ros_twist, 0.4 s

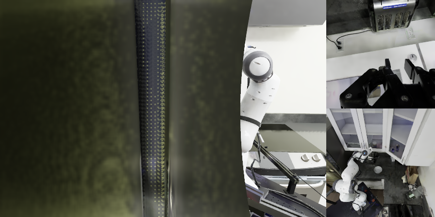R 511 379 536, 52 56 -64, -63 76 15, 34. Camera -346 808 785, 69 -64 -34, -68 -74 0

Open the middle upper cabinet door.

twist: {linear: {x: -0.057, y: 0.056, z: 0.129}, angular: {x: 0.02, y: -0.34, z: 0.24}}
gripper: {position: 0.034}
